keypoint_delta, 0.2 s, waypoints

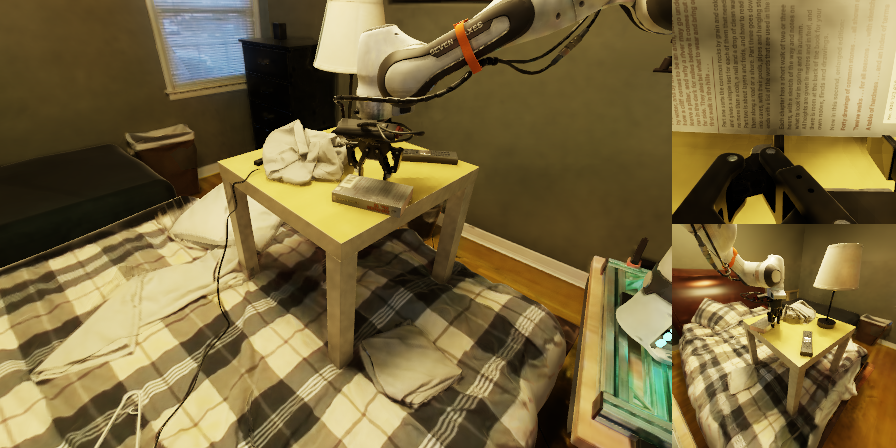R 95 397 785, 2 100 -2, -91 3 42, 62. Camera 413, 0 56 83, 100 0 0

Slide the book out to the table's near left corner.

R498499467488502499502498508
